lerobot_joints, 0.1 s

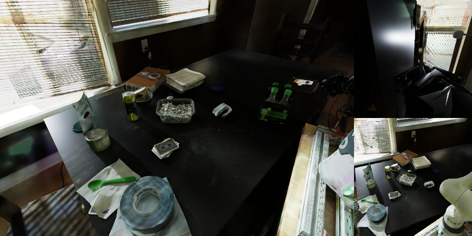R joints -87 62 -21 -92 96 81 -62, 113 -626 106, 98 -12 -14, 14 1 99, 3. Camera 205 496 530, 49 -63 -60, -80 -60 -3
{"j1.pos": -86.9, "j2.pos": 62.2, "j3.pos": -20.6, "j4.pos": -92.3, "j5.pos": 95.6, "j6.pos": 81.1, "j7.pos": -62.5, "grip.pos": 4}

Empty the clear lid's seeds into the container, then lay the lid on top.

{"j1.pos": -86.0, "j2.pos": 69.5, "j3.pos": -19.1, "j4.pos": -78.2, "j5.pos": 92.9, "j6.pos": 79.7, "j7.pos": -57.3, "grip.pos": 0}
